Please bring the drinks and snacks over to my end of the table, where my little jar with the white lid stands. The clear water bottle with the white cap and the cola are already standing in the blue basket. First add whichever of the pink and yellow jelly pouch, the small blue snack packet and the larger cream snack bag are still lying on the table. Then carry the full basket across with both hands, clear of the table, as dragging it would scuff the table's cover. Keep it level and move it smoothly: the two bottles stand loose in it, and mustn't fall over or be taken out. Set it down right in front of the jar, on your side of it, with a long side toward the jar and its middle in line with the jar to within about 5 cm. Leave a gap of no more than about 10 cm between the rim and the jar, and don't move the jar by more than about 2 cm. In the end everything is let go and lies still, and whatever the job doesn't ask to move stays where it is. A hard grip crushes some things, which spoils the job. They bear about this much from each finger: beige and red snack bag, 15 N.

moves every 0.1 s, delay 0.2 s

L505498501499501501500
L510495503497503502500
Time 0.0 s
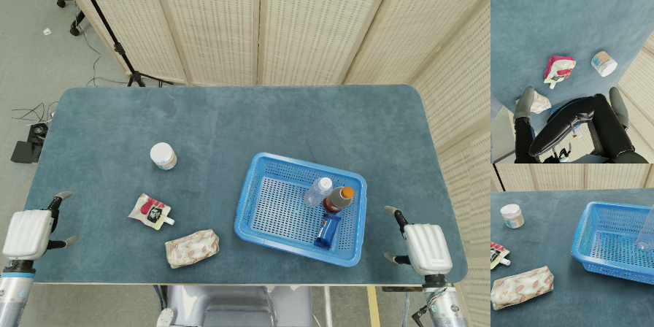C568 R594673271444576533501461592103e611595194 L390666283554573543497451587102e374594204

L523513508494505504500
L533532511493507507500
L548540513489510507500
L553537515487511509500
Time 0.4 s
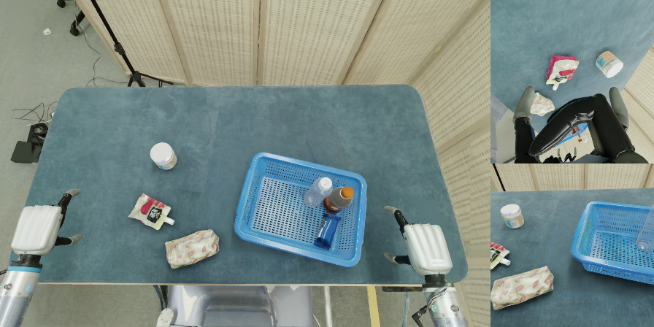C568 R594673271444576533501461592103e611595194 L396669285551578536504456590102e375593208

L558530517486512511500
L559527517484513513500
L545524512484513512500
L531523507485513511500
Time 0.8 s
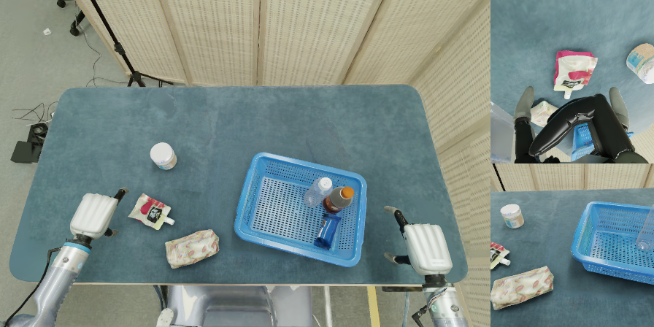C568 R594673271444576533501461592103e611595194 L416684291539591513525476594102e380596221

L512518503489509509500
L504511502493506506500
L498506500497502504500
hold
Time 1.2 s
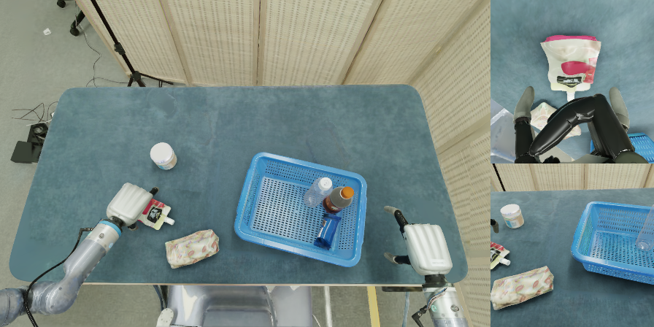C568 R594673271444576533501461592103e611595194 L427693294526596491542497591102e387592234

hold
hold
hold
L501510500
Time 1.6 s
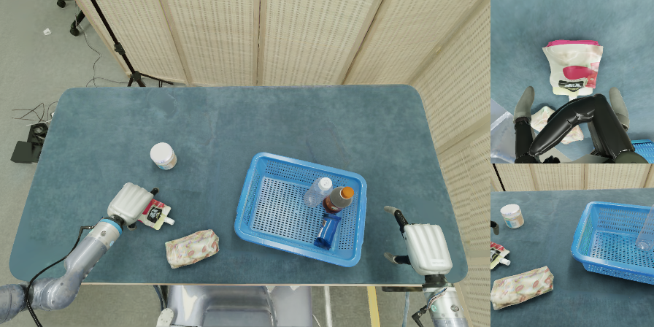C568 R594673271444576533501461592103e611595194 L426693294523597490542500591102e388591235

L501520500
L500523499
L499522500
L499516500
L499511499
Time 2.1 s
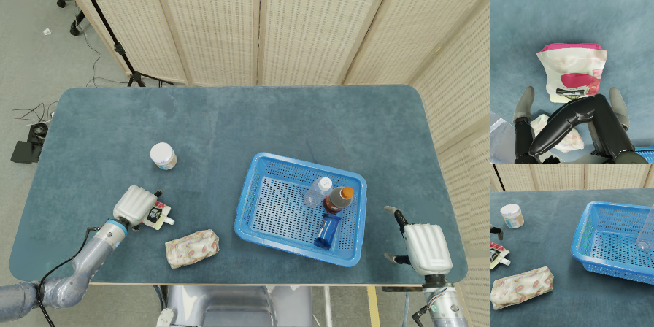C568 R594673271444576533501461592103e611595194 L427701294523597489543500590102e389598236

L499506500500500500460
L499504500500500500460
L499502500500500500460
L499501499500500500460
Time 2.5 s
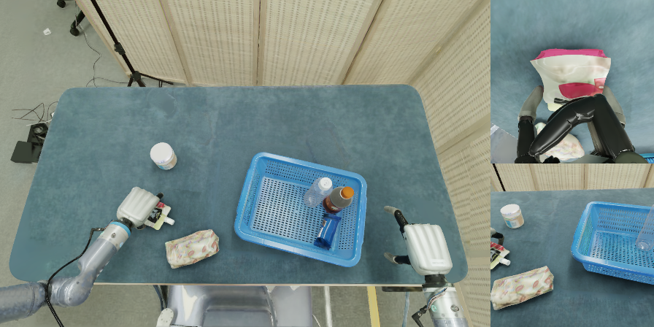C568 R594673271444576533501461592103e611595194 L427704294523597489543500590080e389602236

L499501499500500500460
L499501499500500500460
L499501499499500500460
L499501499
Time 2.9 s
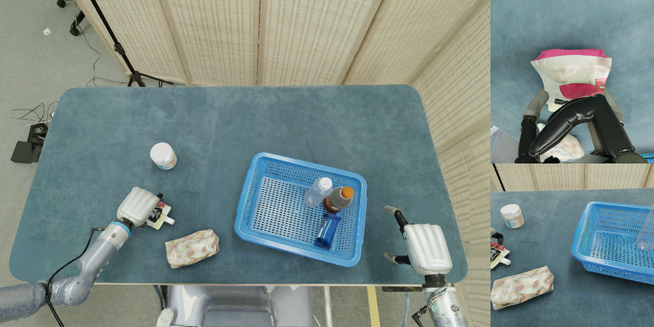C568 R594673271444576533501461592103e611595194 L427704294523597490543499590067e389602235

hold
hold
hold
L500491499
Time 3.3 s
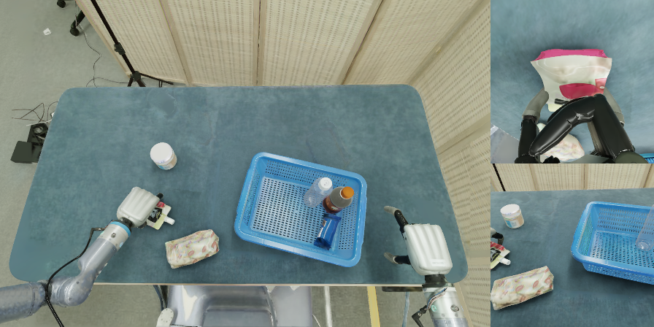C568 R594673271444576533501461592103e611595194 L427705294523597489543500590066e389601236

L502480499
L520467502
L537459504503501499490
L556460503503502498490
L561465502502502499490
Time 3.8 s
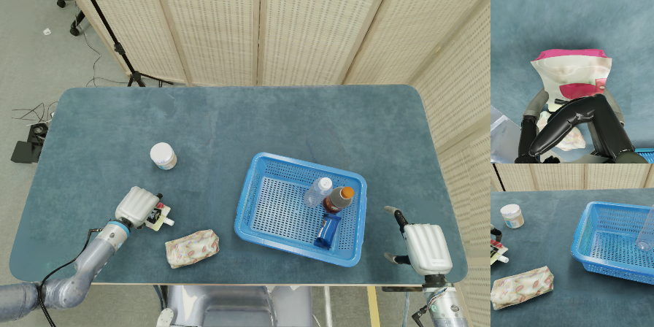C568 R594673271444576533501461592103e611595194 L431697292522597487543502590066e391595238

L567467502501502498490
L567468502501502498490
L566469503501502498490
L565469504502503499490
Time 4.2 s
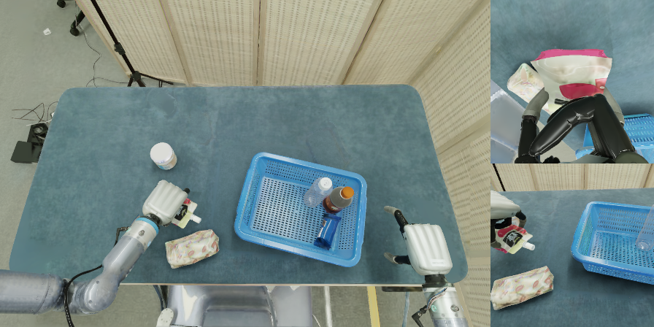C568 R594673271444576533501461592103e611595194 L454684292522597488545501589066e403589248

L565469506502503499490
L566469507
L566469510501502499490
L566469511
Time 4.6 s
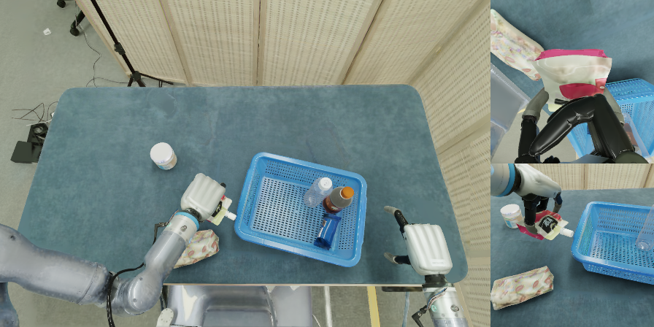C568 R594673271444576533501461592103e611595194 L480673293522597487548501588066e422584256

L568476512501502499490
L569484511501503499490
L560511508
L551534508
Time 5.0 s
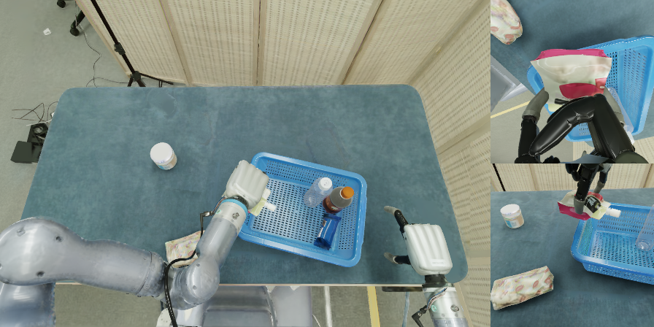C568 R594673271444576533501461592103e611595194 L503664296522597487550500586066e441578257

L529556503
L514562502
L502563501
L500558501
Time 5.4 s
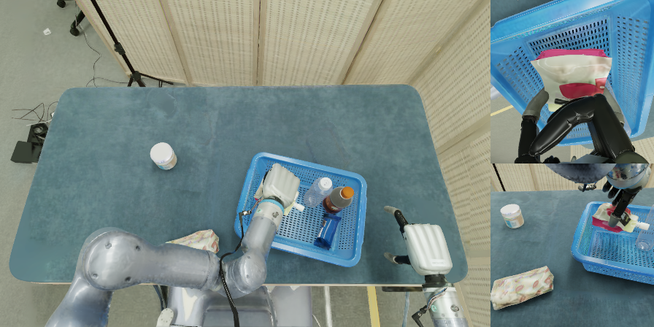C568 R594673271444576533501461592103e611595194 L524679298523596486552500586066e459592255

L499541502
L499527501
L500514504
L500509503
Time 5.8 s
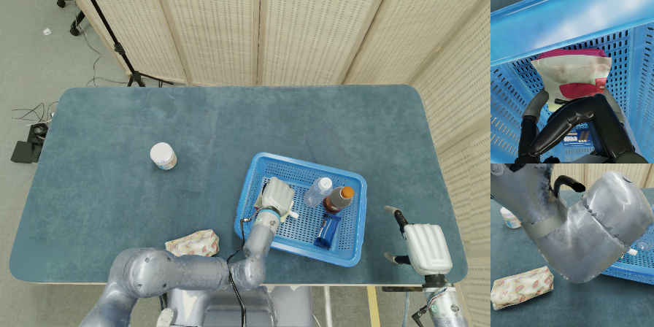C568 R594673271444576533501461592103e611595194 L524700298523596486552501586066e463609251

L500504502501501500538
L500501502501501500538
L499501501500500500525e504497499
L500499501501499500506e505497499
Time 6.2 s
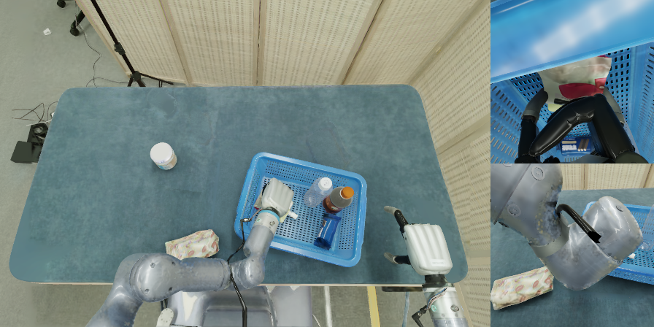C568 R594673271444576533501461592103e611595194 L524704299522596486553500585078e463612249

L500498502
L500498502
L500498501
hold
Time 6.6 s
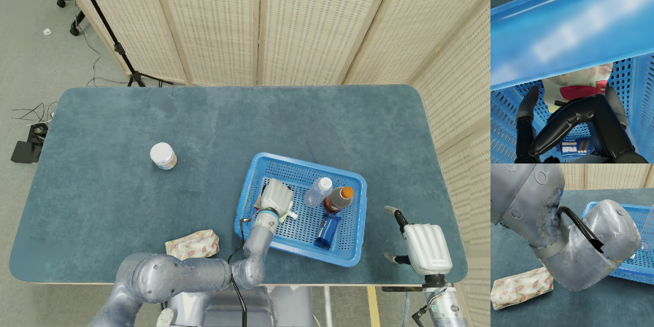C568 R594673271444576533501461592103e611595194 L524704299522597486552500585091e464612249

hold
hold
hold
hold
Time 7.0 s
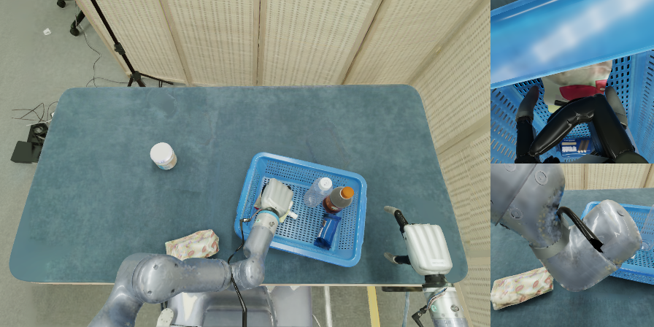C568 R594673271444576533501461592103e611595194 L524704299522597487552500585091e464612249

L501489500
L501479500
L498460501
L495447500499499500500
L480442497499493498500
L466445492498488496500
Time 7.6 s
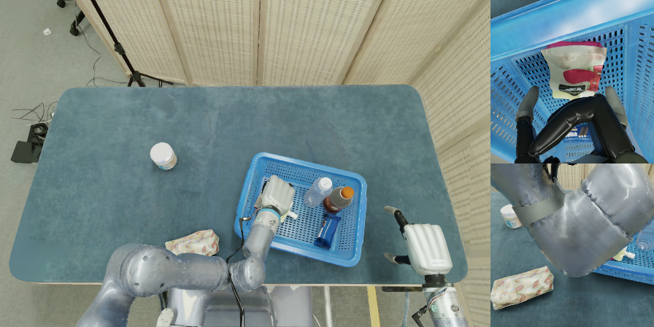C568 R594673271444576533501461592103e611595194 L523696298522597486552500585091e463605252

L449464486496483496506
L439479484496480495506
L432494480495478495506
L433499480495479495500
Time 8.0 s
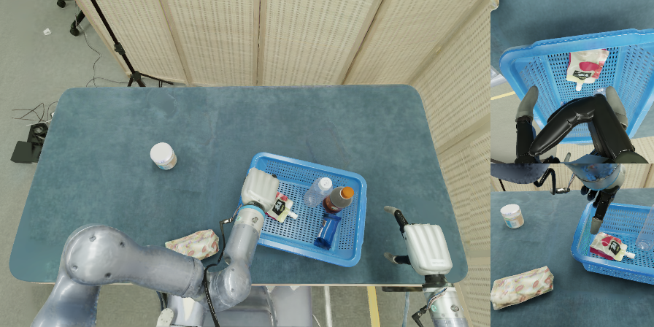C568 R594673271444576533501461592103e611595194 L508674295531594488535500594093e452588257

L436506472495480497500
L440510466495481498500
L447517457494484499500
L451521452494486499500
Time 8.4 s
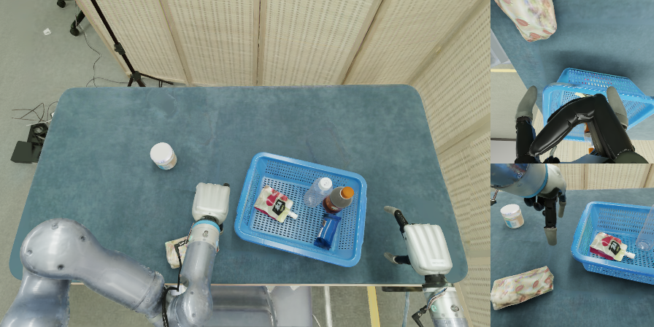C568 R594673271444576533501461592103e611595194 L482674285541591493505505600095e440589258

L461530456494487500500
L469535465495488501500
L483532479496491500500
L493526492497494500500
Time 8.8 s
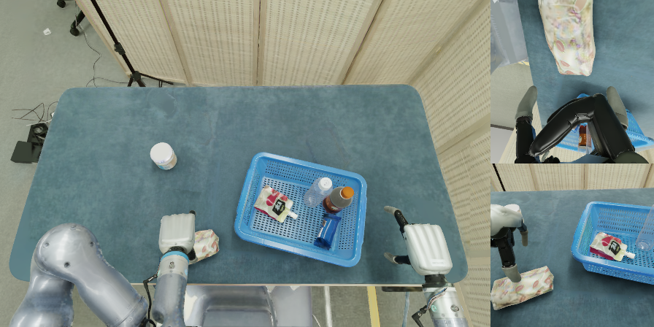C568 R594673271444576533501461592103e611595194 L465683269545589496484513598095e436600258

L499513499
L499505498e504500500
Le504498501
hold
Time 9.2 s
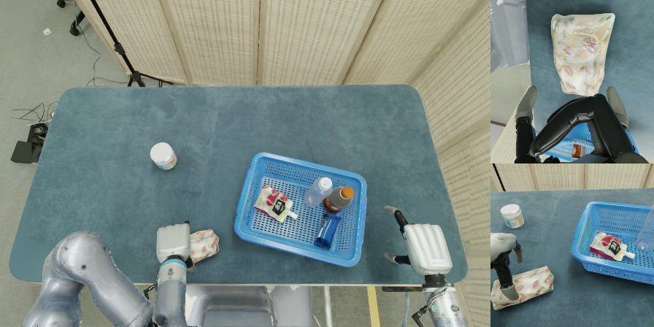C568 R594673271444576533501461592103e611595194 L462691265545589496477516596095e436608256

hold
hold
L499510500
L500519500
L501523498
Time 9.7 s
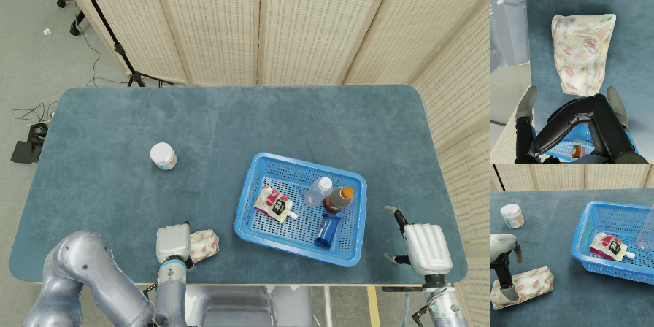C568 R594673271444576533501461592103e611595194 L462692265545589496477516596095e436607256

L500523498
L500517499
L500511499
L501507500500500500495
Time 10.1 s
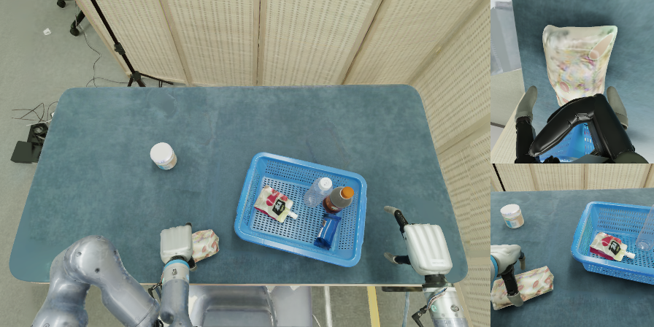C568 R594673271444576533501461592103e611595194 L461700265545589496477516596095e437612255

L501505499500500500495
L501502499500500500491
L500501499500500500491
L500500500500500500491
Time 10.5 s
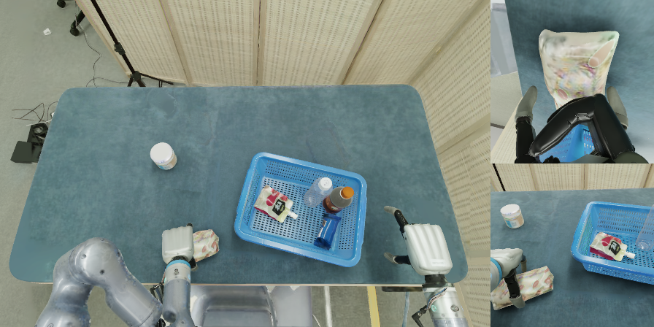C568 R594673271444576533501461592103e611595194 L461703265545589496477516596094e438614254

L500500500500500500491
L500500499500500500491
L500500500500500500491
L501501500500500500491
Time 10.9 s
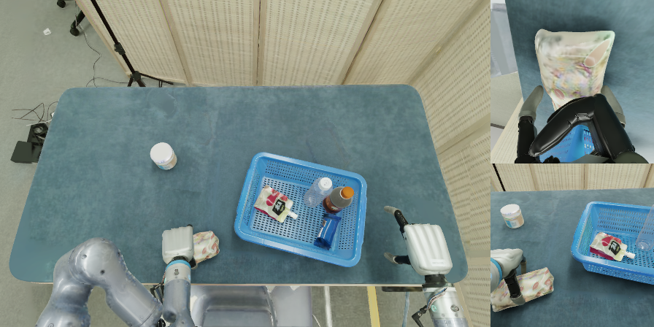C568 R594673271444576533501461592103e611595194 L461703265544589496477516596080e438614254

L500500500500500499491
L500500499500500500491
L500500500500500500491
L500500500500500500495
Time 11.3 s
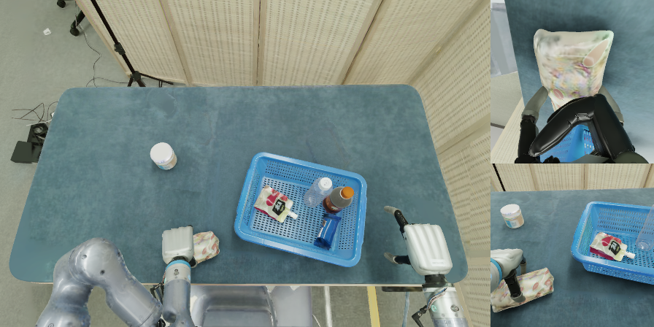C568 R594673271444576533501461592103e611595194 L461703265545589496477516596067e438614254

L500500500500500500495
L500491500500500500495
L500482500500500500505
L502463503
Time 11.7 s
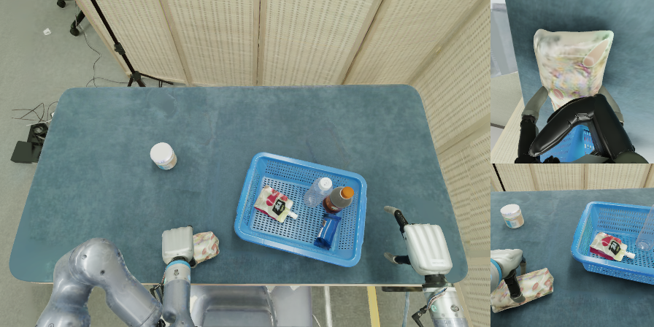C568 R594673271444576533501461592103e611595194 L461702265545589496477516596067e438613254

L504451504
L515445512501503499500
L525446518501505498500
L539457527501505497500
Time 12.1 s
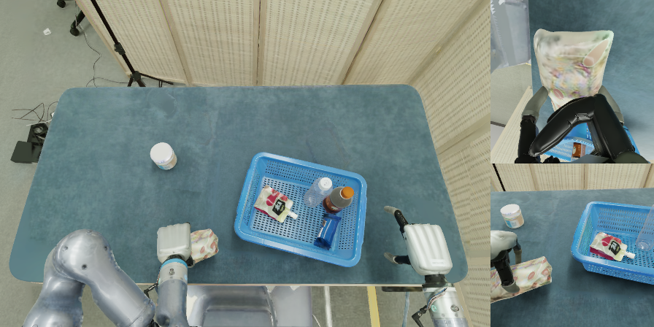C568 R594673271444576533501461592103e611595194 L462690265544590496477516596067e437606257

L547470532500506497500e510463501
L554479533500507496500e514473500
L555483533500508497500
L559488526500510498500
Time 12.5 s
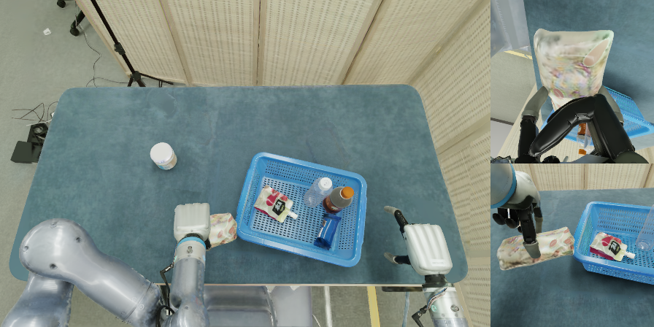C568 R594673271444576533501461592103e611595194 L476673274545589491486517598067e439590259

L561489521501511498500
L564494512501512500500
L565498508501513501500
L559516504500512501500
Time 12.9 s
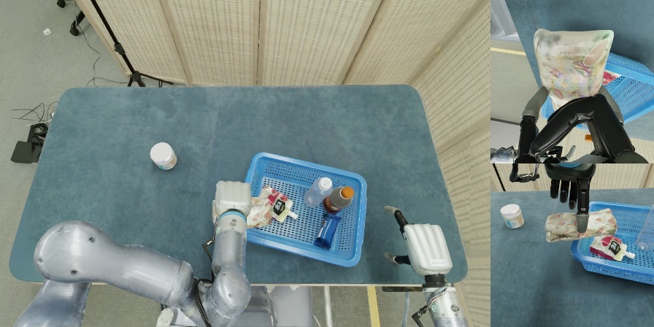C568 R594673271444576533501461592103e611595194 L502667286544588484503516599067e450586257

L551533504500510500500
L528546502500506501500
L513549501
L502539500
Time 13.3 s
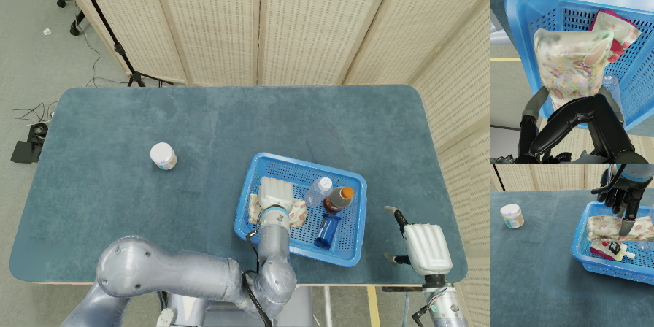C568 R594673271444576533501461592103e611595194 L524676288540589478518516597067e464592253

L500526499
L499517501
L498515501
L499510500500500500540
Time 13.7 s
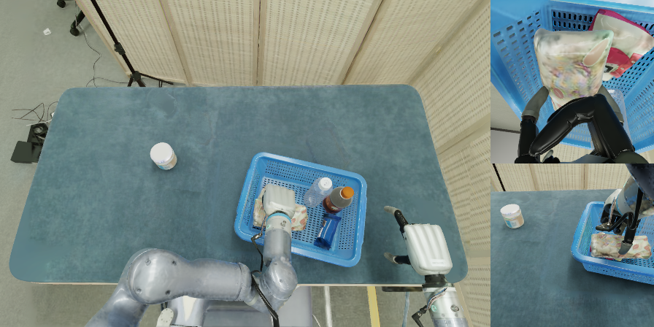C568 R594673271444576533501461592103e611595194 L526689288539589477519516597067e468601250

L499505501500500500538
L499502501501500500518
L499501501501500500505
hold
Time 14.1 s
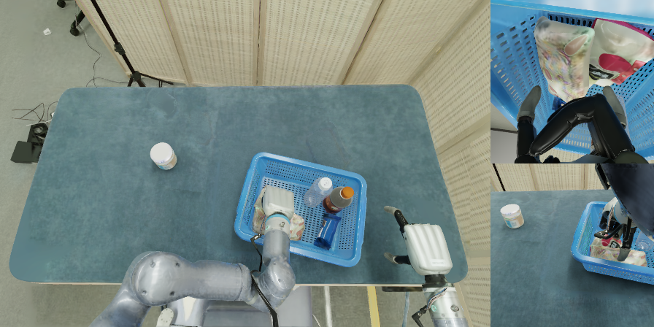C568 R594673271444576533501461592103e611595194 L526692288539589478520516597086e469603249

hold
hold
R500497500498503503500
R500494500496505506500
R502491501493509512494 L499498500498497498500
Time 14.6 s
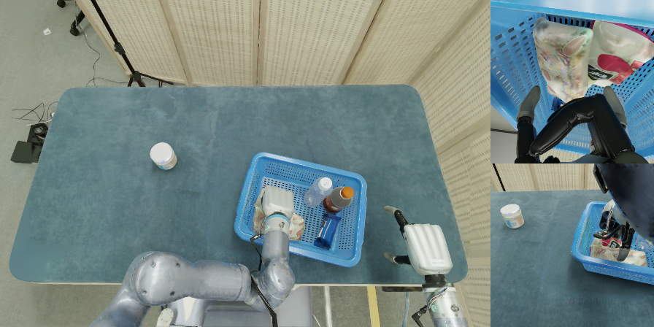C568 R594673271444576533502462592103e611594195 L526693288539589478520515597087e469604249

R502491502491513516494 L500495500497493496500
R503495503489515518482 L499489503494486493500
R503500504488516520485 L497484505492482490500
R504502504488516520480 L493478512491479488495
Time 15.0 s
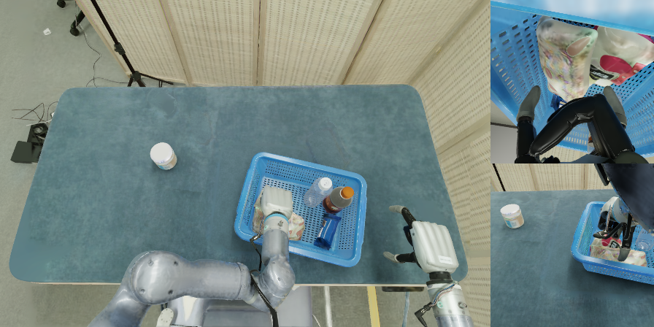C568 R594670271435568534523474594094e611587195 L526692288544587478514518597087e468603250

R503502504488516520486 L490476515490477488495
R503501504487516520480 L487474520489477487491
R501500505488517520486 L484473523489477486491
R500499506488517519491 L478475522490476486491
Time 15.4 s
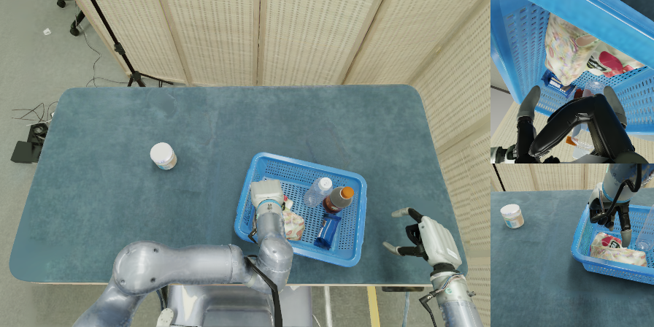C568 R596671272425552541549501587063e610577199 L523684292563575482489532594086e463600253

R498499506488517520500 L476478518489477486491
R497497507489517520500 L471483511489479486491
R497497507489517520500 L469486508489479484491
R496495508489517519500 L466490504489480484491
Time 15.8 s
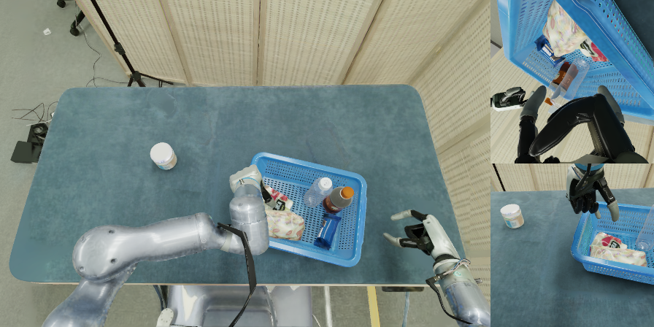C568 R596671274424538553564531570050e606567204 L515675300581559496468550581070e451597257

R496496507488517519500 L467490503489480484491
R495497507488518520500 L470493502489480484491
R495498507489518520500 L473495502489480484495
R493501506489518520500 L481499501489480484500
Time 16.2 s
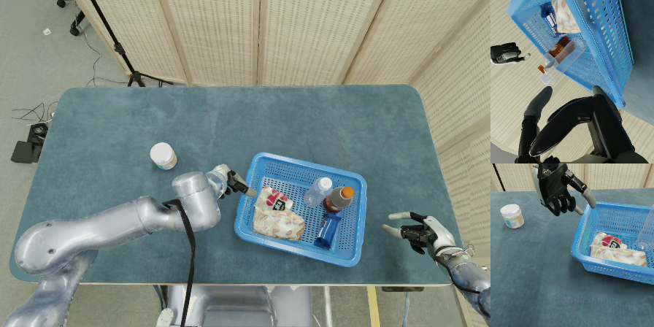C568 R595670277429528564566556549050e600559210 L503671301590542511461567563056e434597258

R493505505489518520500 L487501501489480484500
R490508503489516519500 L495505499490482485500
R491510502489514517500 L499508498490483486500
R493508500492509512500 L503507497493488489500
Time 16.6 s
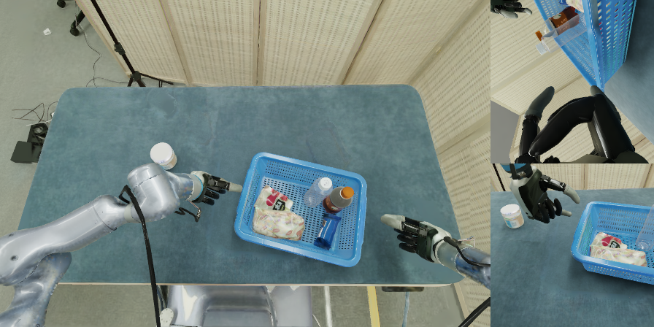C568 R593671280444519581554582518049e591556223 L494671302590524535463586536050e419603255

R495506499495505508500 L503505499496492493500
R498503500498503504500 L503501500498497496500
R499502499 L502499500
hold
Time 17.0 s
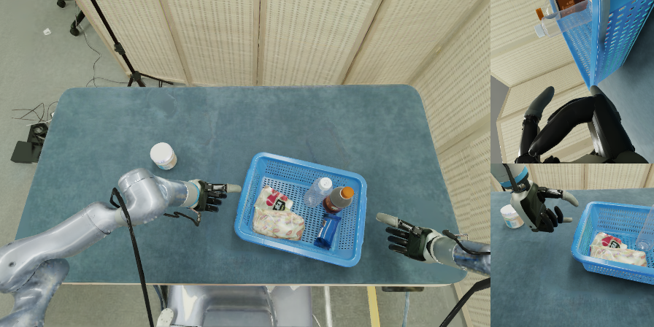C568 R591673280451518585542591504049e588560230 L494674302586517547470593523050e415608252

hold
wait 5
R499506500 L501506500
R498511501 L502512500
R496518502 L503520499
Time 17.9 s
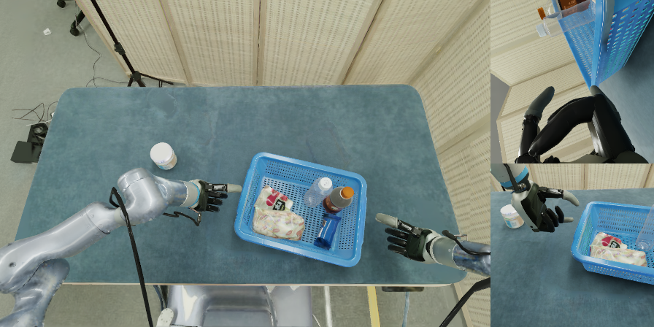C568 R591674280452518586541591504049e588561230 L495674302587515548471593522050e415609252

R495523503 L505524499
R489519503 L510520497
R486513504 L515514496
R485506504500500500483 L516507496501501501483
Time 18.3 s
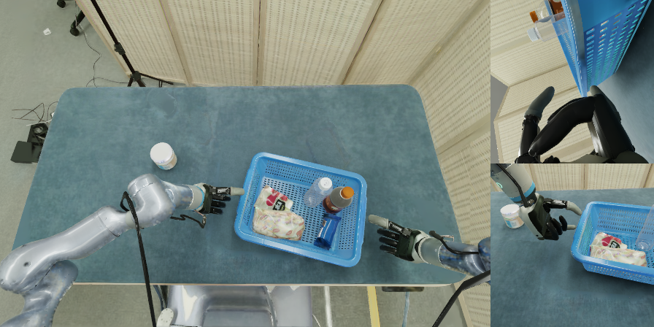C568 R588681281452518586541591503049e589565232 L497681301586515548471593522050e417613251

R487502504500500500483 L513503496501501501483
R492500504500500500478 L507501498500501501478
R496500502500500500485 L504500499500501500485
R499500501500500499483 L502500499500500500484
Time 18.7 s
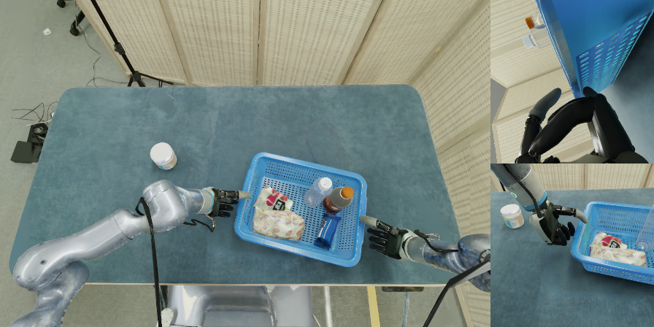C568 R583684282452519586541591503025e588567234 L502684300586516548471593522026e421615252

R499499501500500499489 L503500499500500500489
R500499502 L502499500
R500499502 L502498500
R500499502 L502498500
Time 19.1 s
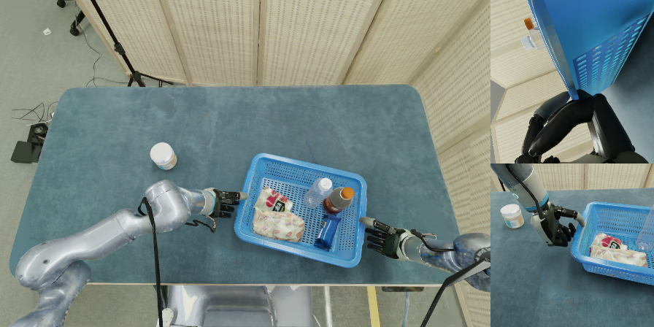C568 R582684282452519586541591503008e587567234 L502684299586516548471593521008e422615252

R500499502 L502498501
R500499502 L502499501
L502499500
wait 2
R499492500 L501492500
R499486500 L501486500
R496478501 L498477500
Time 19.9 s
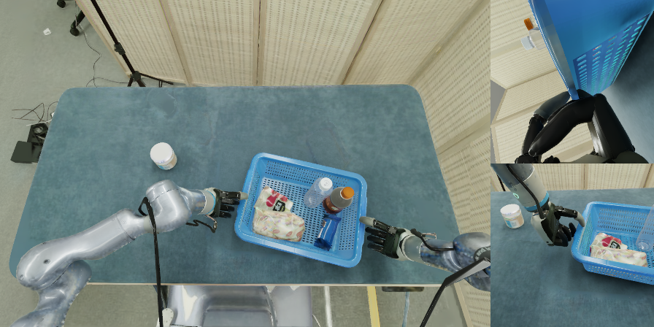C568 R583684282452519586542591503008e587567235 L502684299586516548470593521008e422615252

R493473500 L494473499
R480479501501498501497 L480479496500499500498
R468488501501497501497 L468488494500498500498
R454495500500497500497 L453496491500497500498
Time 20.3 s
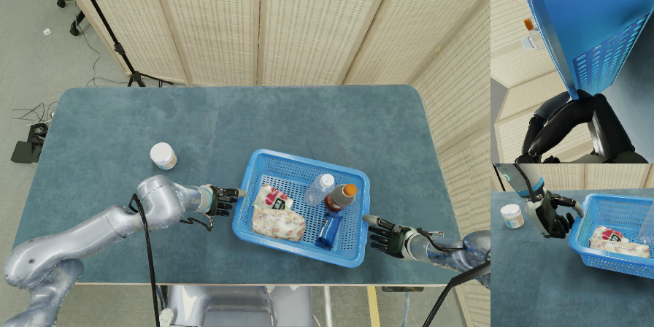C568 R581676282452519586542591503008e583560234 L500676299586516548470593522008e418611252

R447497501500496500497 L447498491500496500498
R443499501501496500497 L443500490500496500498
R443499500501496500497 L442500490500496500498
R442499500500495500497 L441500490499496499498
